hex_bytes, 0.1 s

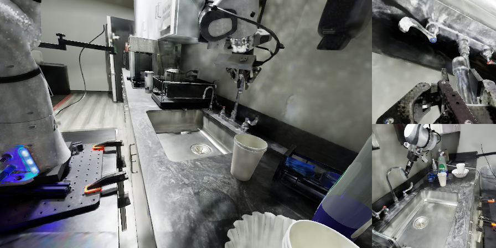R 258 72 666, 37 84 41, -76 1 66, 33. Camera 299, 4 39 92, 99 -11 0

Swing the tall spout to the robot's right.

7E07B78167E97F17E4A29
